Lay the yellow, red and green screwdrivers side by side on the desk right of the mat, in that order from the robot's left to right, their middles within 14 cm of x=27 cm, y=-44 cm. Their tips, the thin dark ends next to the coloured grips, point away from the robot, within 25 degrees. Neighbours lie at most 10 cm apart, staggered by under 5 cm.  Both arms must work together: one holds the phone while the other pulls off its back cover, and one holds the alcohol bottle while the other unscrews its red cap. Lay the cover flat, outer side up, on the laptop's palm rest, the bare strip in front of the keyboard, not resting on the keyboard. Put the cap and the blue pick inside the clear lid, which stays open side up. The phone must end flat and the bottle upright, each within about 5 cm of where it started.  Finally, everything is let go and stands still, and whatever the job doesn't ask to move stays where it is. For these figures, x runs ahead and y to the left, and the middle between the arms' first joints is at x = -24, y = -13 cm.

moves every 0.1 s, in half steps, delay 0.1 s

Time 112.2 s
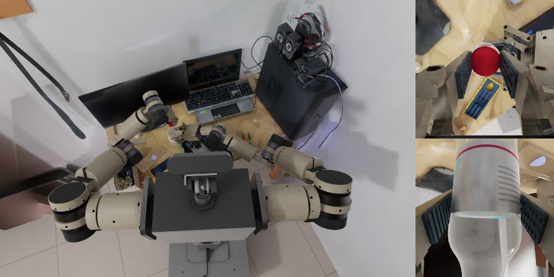C561 R454782415421556525470500405056e569738357 L457754415507596526596500473030e411719368

L498498502502466500490
L500498500502466500490
L500498500500466500490
L500498500500464500490
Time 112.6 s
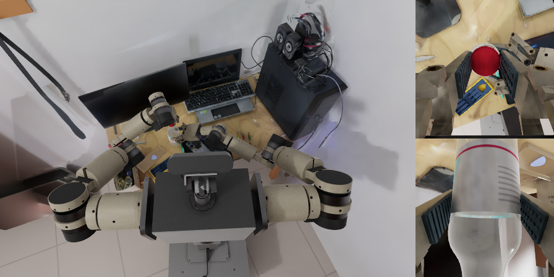C561 R454782415421556525470500404056e569738357 L456754415500596528600500500030e414717368

L500498500500464500490e510480503
L500498500500466500490e508476504
L496496502500466500490
L500498500500466500490
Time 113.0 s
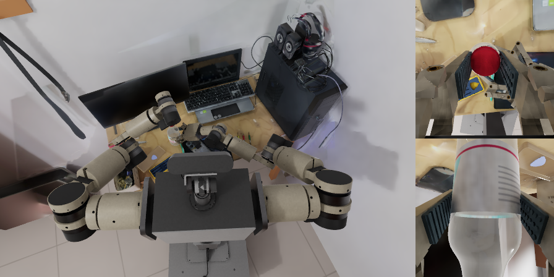C561 R454782415421556525470500404056e569738357 L456753415492596526596500528030e418714368

L500486500500480500490
L500474500
L500476500e492472508
L494480496e486476507
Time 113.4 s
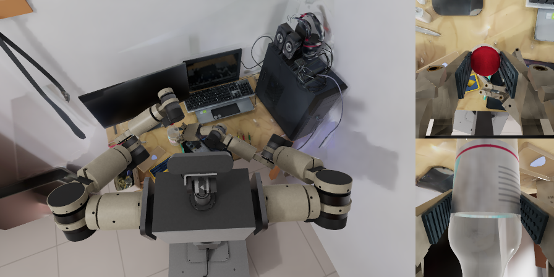C561 R454782415421556525471500404056e569738357 L456750415490596525592500539030e421710367

L486478493
L488476493
L488476493
L490480494
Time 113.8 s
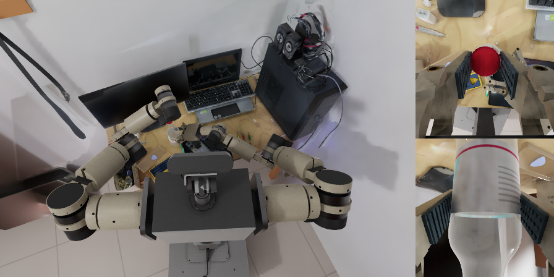C561 R454782415421556525471500404056e569738357 L454745413489596525592500539030e419706368

L490482494
L486480491e480480507
L486478491e476476509
L484476493
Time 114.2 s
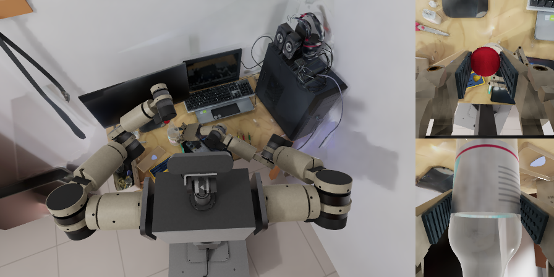C561 R454782415421556525471500404056e569738357 L452740411490596525592500539030e416704369

L486478491
L490486494
L496496498
hold
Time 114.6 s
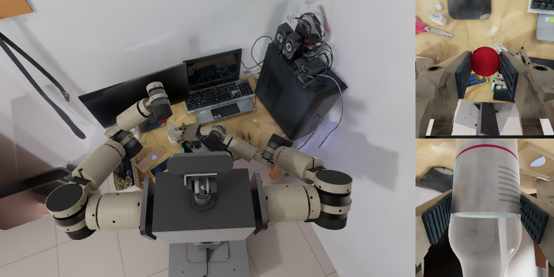C561 R454782415421556525471500404056e569738357 L449737410489596525592500539030e414702370

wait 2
L492514502500496500490e492512502
L470552502500488498490e472546503
L444596499498478494490e444588501
L425634484494470494490e424616488
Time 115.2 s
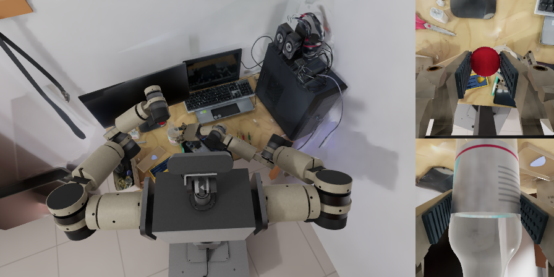C561 R454782415421556525471500404056e569738357 L445745410489596525589498546030e409710369

L414656458492466496490e413632470
L411662429492466496490e406636449
L416650410490470496490e409624433
L429626402488474497490e422600428
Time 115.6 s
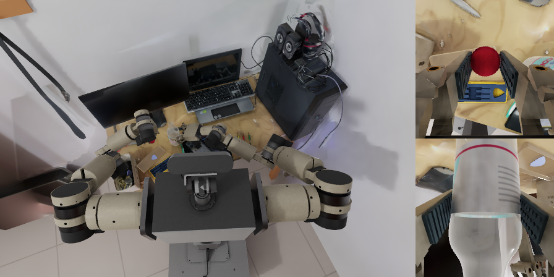C561 R454782415421556525471500404056e569738357 L426778399488598517574497567030e391736362

L448592413490482497490e439572437
L469552444494490498490e462540458
L487518479e487514485
L498504496
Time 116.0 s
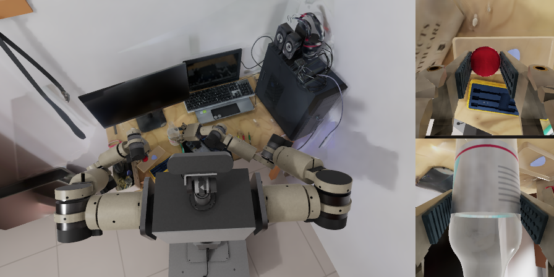C561 R454782415421556525471500404056e569738357 L417794384489599510565500576030e379750351

hold
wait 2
L500512500
L500524500
L500526500
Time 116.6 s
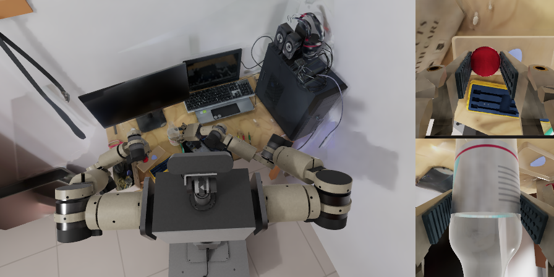C561 R454782415421556525471500404056e569738357 L417796384489599510565500576030e379752350

L500526500
L498526498e509522480
L498526498e513526477
L502520498
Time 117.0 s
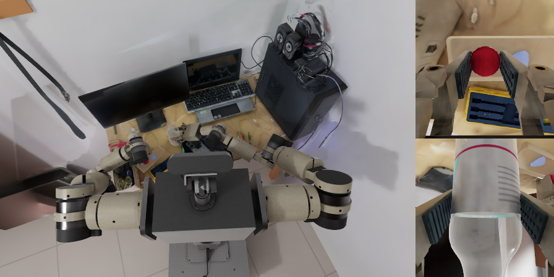C561 R454782415421556525471500404056e569738357 L416802384488599510565500576030e379755347

L500514498
L500516500
L500512500e515516487
L498502500500502502514e517514489
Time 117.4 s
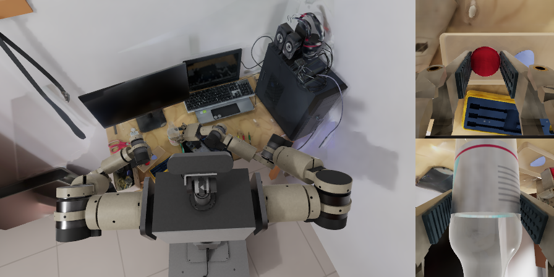C561 R454782415421556525471500404056e569738357 L417806384488599510565500576030e379757345

L502500498500500500510
L502500500500500500507
hold
hold
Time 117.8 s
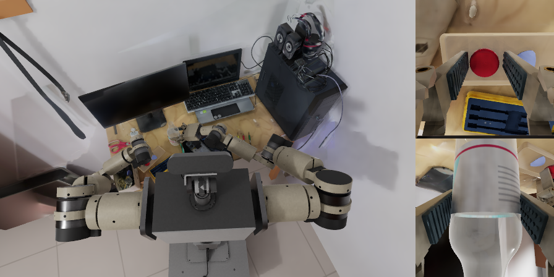C561 R454782415421556525471500404056e569738357 L417806384488599510565500576038e381758344

hold
L500488500500500500510
L500476500500500500510
L500474500500500500506
L500474500
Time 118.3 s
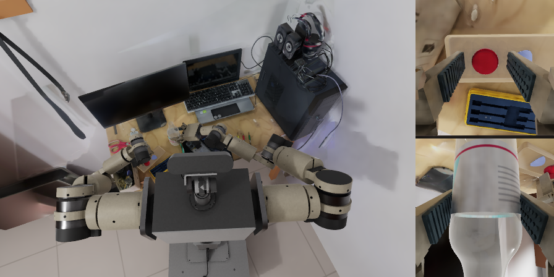C561 R454782415421556525471500404056e569738357 L416802384488599510566500575047e382757345

L502472502
L502472502
L502486500
hold
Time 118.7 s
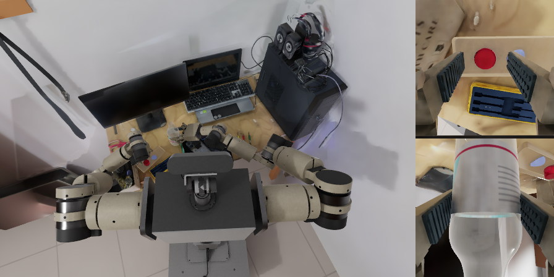C561 R454782415421556525471500404056e569738357 L416797384488599510566500575047e384756347

hold
hold
L502496502500502498500e500498502
L508490508500510498500e500492508
L517480517502522498500e503484516
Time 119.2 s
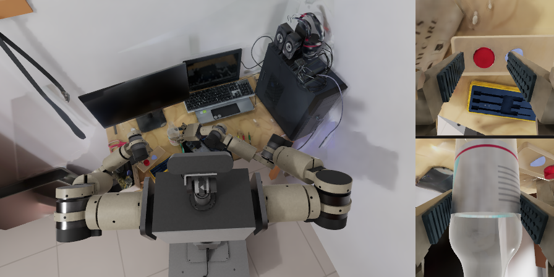C561 R454782415421556525471500404056e569738357 L417796384489599510567500574047e384755348

L525468525502532498500e507476524
L531460530502538498500e508468530
L536450532502544496500e508462534
L540444532504552496500e510456537
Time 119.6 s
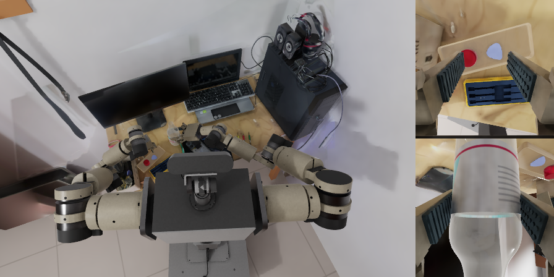C561 R454782415421556525471500404056e569738357 L423789390494599514585498553047e385749353

L542438532506556498500e510452537
L545434530506556500500e512446537
L545430526508556498500e512444535
L543430522508558500500e510444531
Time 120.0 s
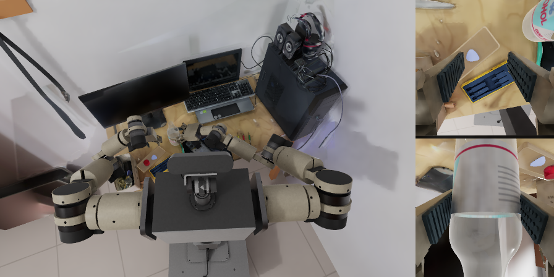C561 R454782415421556525471500404056e569738357 L433775396503598518599495512047e388738361

L543432518508556502500e511442529
L539434512510552501500e511446525
L534440508510548501500e509452518
L530448504508542502500e509456516
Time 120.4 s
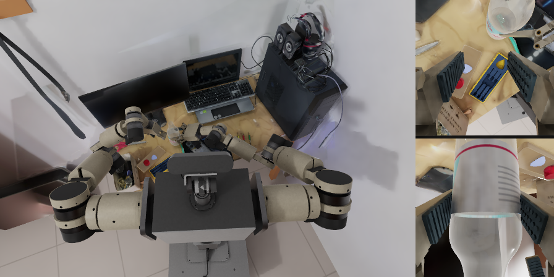C561 R454782415421556525471500404056e569738357 L442760399511597522595497469047e390726367

L526456501506532502500e509462512
L518468501506524502500e506472508
L510482501504514502500e502484504
L504494500e502494502
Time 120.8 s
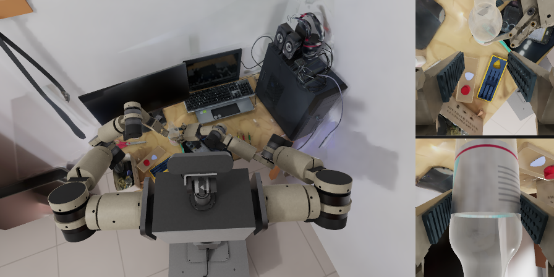C561 R454782415421556525471500404056e569738357 L447752400514596523585500448047e391719369

hold
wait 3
L508502508e502500500
L524510531498500498500e514494503
L537516552e526490503
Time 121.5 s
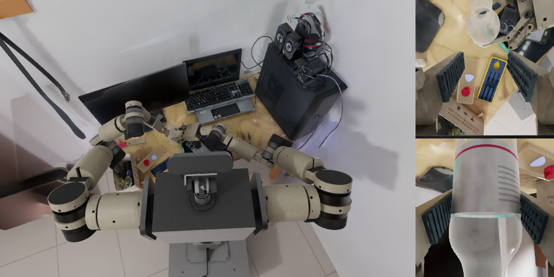C561 R454782415421556525471500404056e569738357 L449752402515596523585500447047e393718370

L539520562e532486504
L531520558e530486504
L516512537502500502500e520490501
L505504514e508496500
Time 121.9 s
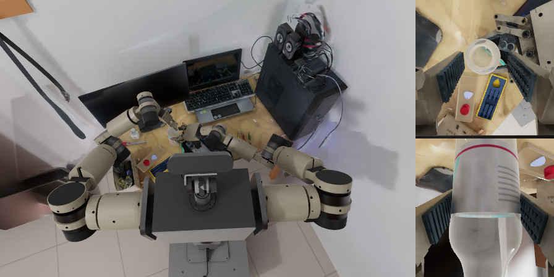C561 R454782415421556525471500404056e569738357 L456756414515596523585500447047e398716370

hold
hold
hold
hold
L500500500500500500460
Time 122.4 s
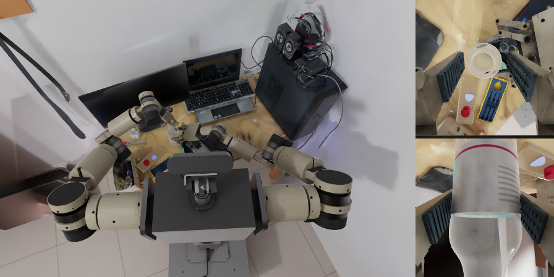C561 R454782415421556525471500404056e569738357 L457757415515596523585500447047e399715370

L500500500500500500460
L500500500500500500466
L500500500500500500476
L500500500500500500476
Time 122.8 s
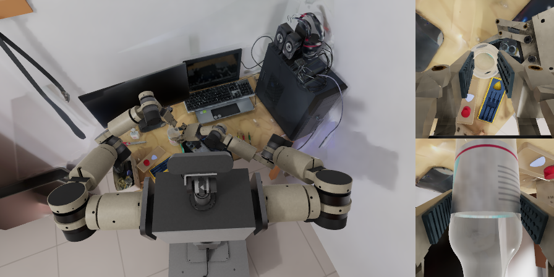C561 R454782415421556525471500404056e569738357 L457757415515596524585500447026e399715370

L500500500500500500476
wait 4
R500500500500500500521
R500500500500500500521
R500500500500500500515
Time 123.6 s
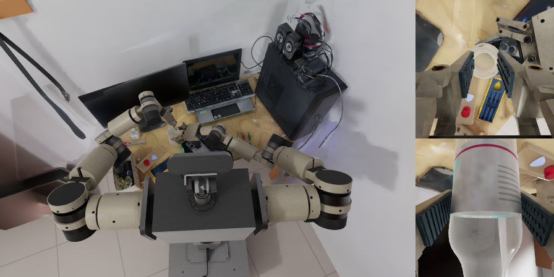C561 R454782415421556525471500404067e569738357 L457757415515596524585500447026e399715370

hold
hold
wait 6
R506494498e508504502
R520482497e526514507
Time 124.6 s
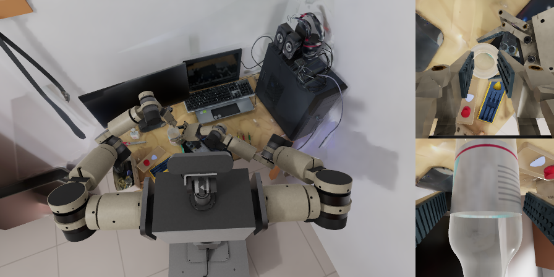C561 R455781415421556525471500404076e570738357 L457757415515596524585500447026e399715370

R536472494e544522510
R547470488e554526509
R547474484e550524507
R533484490e534516504
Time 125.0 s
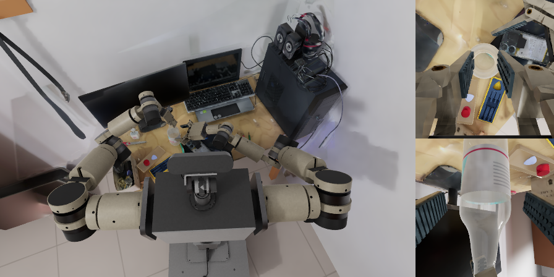C561 R462775412421556524471500404076e577742359 L457757415515596524585500447026e399715370

R512496497e512506501
hold
hold
hold
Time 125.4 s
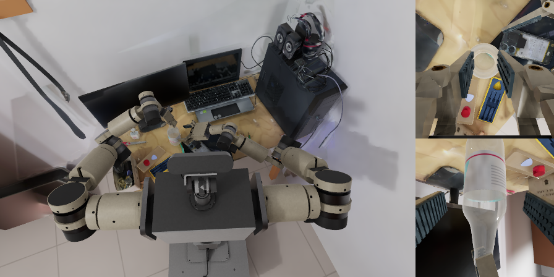C561 R465774411421556525471500404076e581744359 L457757415515596524585500447026e397716370

hold
L466506508e474508499
L389516522498500498490e414524492
L334518526e377530480
L363512517502498502490e405520479
L444504507e462506490
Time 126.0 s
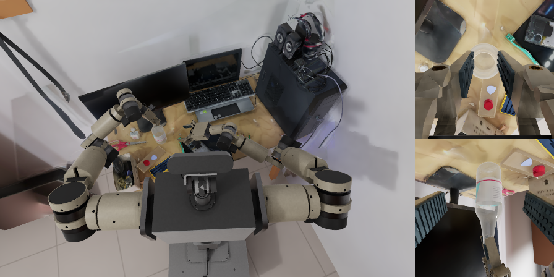C561 R465774411421556525471500404076e581744359 L432759419515596523584500446026e382719368

L492500502
hold
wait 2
L500512498
L500524500
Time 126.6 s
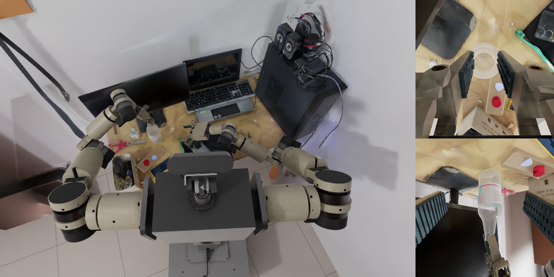C561 R465774411421556525471500404076e581744359 L428760420514596524585500447026e378721367

L498526500
L498516498
L500510500
L500508500
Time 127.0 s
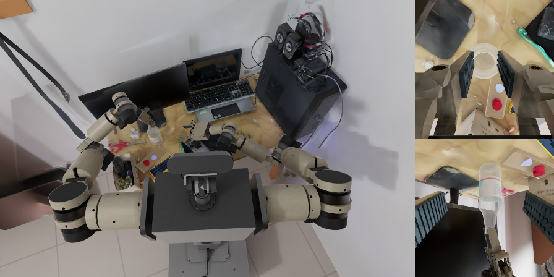C561 R465774411421556525471500404076e581744359 L428764419515596524585500447026e377723366

L500506500
hold
L500500500498500500525
L500500500498500500525
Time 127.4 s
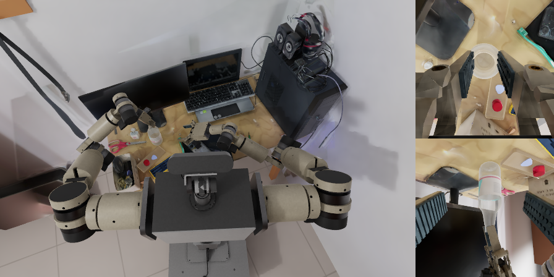C561 R465774411421556525471500404076e581744359 L428765420515596524585500447027e377724366

L500500500500500500521
L500500500500500500505
hold
hold
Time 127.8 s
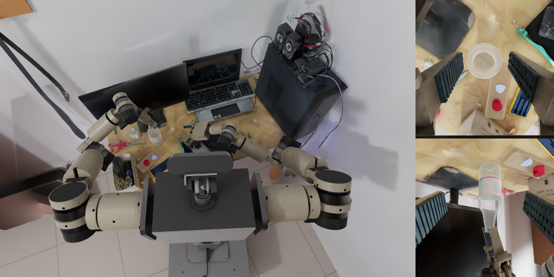C561 R465774411421556525471500404076e581744359 L428765420515596523585500447049e377723366

hold
L498488498
L498476496
L498472498
L498472498
L498474498
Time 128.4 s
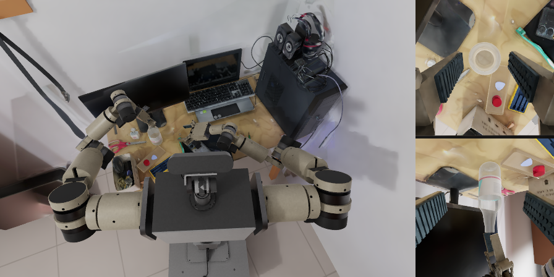C561 R465774411421556525471500404076e581744359 L428760419514596523585500447049e377721367

L498474498
L498476498
L500488498
Le508508500
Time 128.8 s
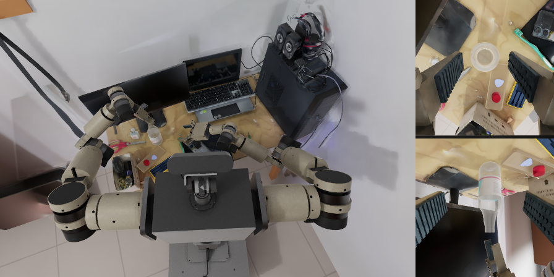C561 R465774411421556525471500404076e581744359 L427755418514596523585500447049e378718368

Le508508500
hold
hold
hold
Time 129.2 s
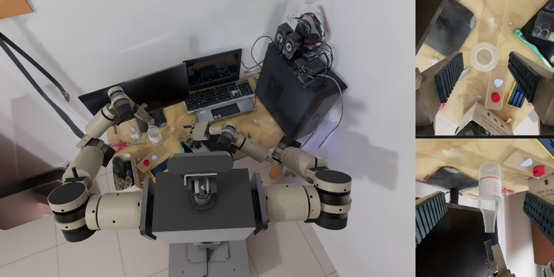C561 R465774411421556525471500404076e581744359 L427755418514596523585500447049e379719368

hold
hold
hold
hold
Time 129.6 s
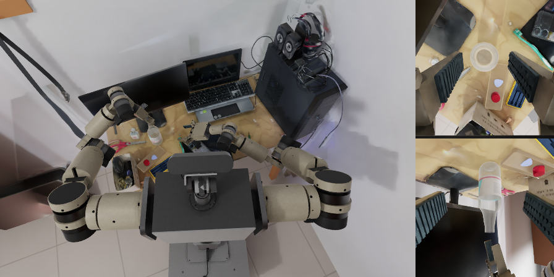C561 R465774411421556525471500404076e581744359 L427755418515596523585500447049e379719368

hold
hold
hold
hold
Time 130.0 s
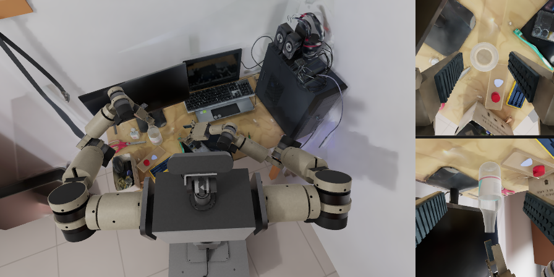C561 R465774411421556525471500404076e581744359 L427755418514596523585500447049e379719368

hold
hold
hold
hold
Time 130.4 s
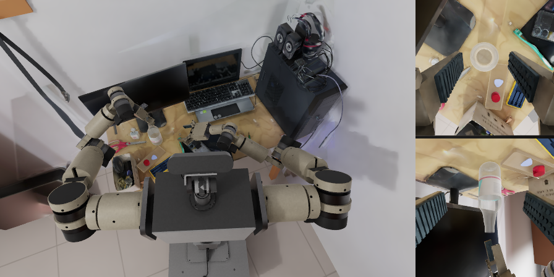C561 R465774411421556525471500404076e581744359 L427755418514596523585500447049e379719368

done
